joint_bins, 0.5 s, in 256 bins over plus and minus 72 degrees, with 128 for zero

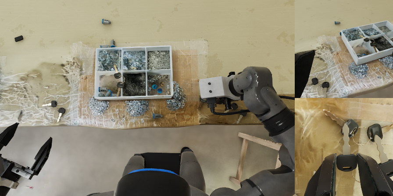R joints -82 -75 60 -3 25 30 82, 276 -166 41, -4 28 -96, 100 7 -3, 20. L joints 47 64 119 -22 -90 72 -40, 162 275 215, 89 -36 -27, -37 -93 3, 82. Camera 138 -1 690, 21 5 -98, 0 -100 -5

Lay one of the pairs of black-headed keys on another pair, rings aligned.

128 132 128 123 128 136 124 0 128 128 128 128 128 128 128 255
